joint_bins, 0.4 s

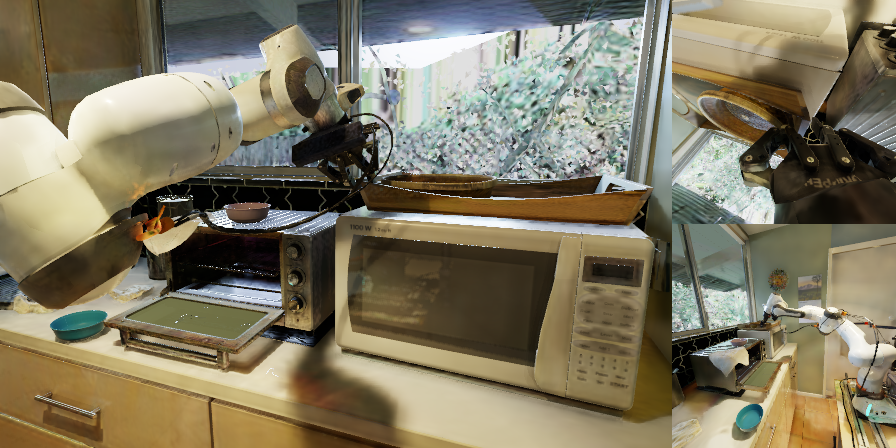R joints -55 58 88 -59 -78 112 -3, 824 -238 356, 58 -21 -79, -9 95 -31, 38. Camera 27 -604 434, 86 47 -18, 48 -88 -1

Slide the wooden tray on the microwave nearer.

127 130 131 127 126 128 128 0
